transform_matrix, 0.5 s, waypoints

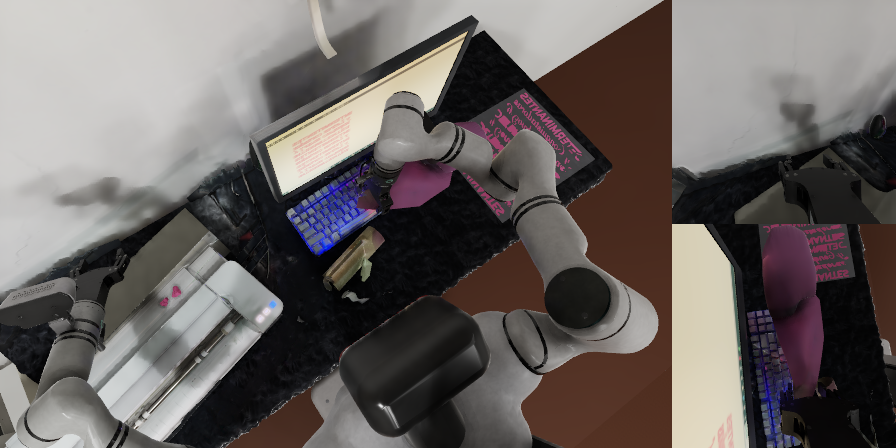R 348 -200 105, 4 1 -100, -99 12 -4, 52. L 512 330 170, 78 -20 -60, -27 -96 -3, 64. Camera 127 49 934, 25 -17 -95, -55 -83 0
right matrix: -0.116 -0.992 0.044 0.348 -0.993 0.116 0.006 -0.200 -0.012 -0.043 -0.999 0.105; gripper: 0.052
left matrix: 0.568 -0.273 0.776 0.512 -0.190 -0.961 -0.200 0.330 0.800 -0.034 -0.598 0.170; gripper: 0.064

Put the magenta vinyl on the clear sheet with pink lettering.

right matrix: -0.118 -0.993 0.014 0.306 -0.993 0.118 0.002 -0.393 -0.004 -0.013 -1.000 0.073; gripper: 0.012
